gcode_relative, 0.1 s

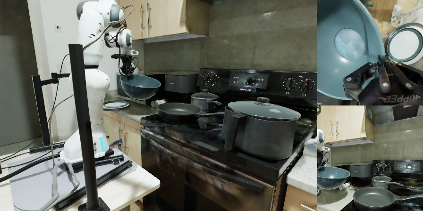R 458 387 218, 0 1 -100, -19 98 0, 6. Camera -333 -839 355, 65 72 -24, 74 -67 0

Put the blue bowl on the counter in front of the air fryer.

G91 G1 X4.4 Y-5.7 Z-18.7 A-2.6 B-0.5 C0.0 S0.4
